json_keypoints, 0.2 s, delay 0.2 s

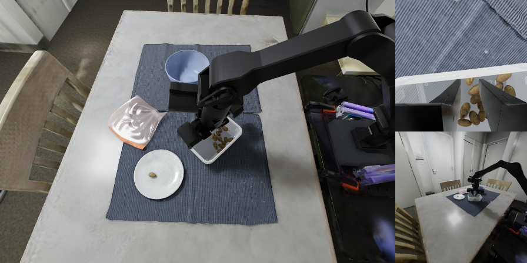R 466 1 38, 9 -11 -99, -75 -66 0, 20. Camera 478 250 527, 3 -44 -90, -100 -7 0
{"arm": {"points": [455.1, 13.8, 157.0, 480.8, 14.0, 38.2, 450.8, -12.4, 38.3]}}

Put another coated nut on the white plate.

{"arm": {"points": [455.5, 13.0, 138.9, 478.6, 11.3, 20.0, 453.7, -11.1, 20.2]}}
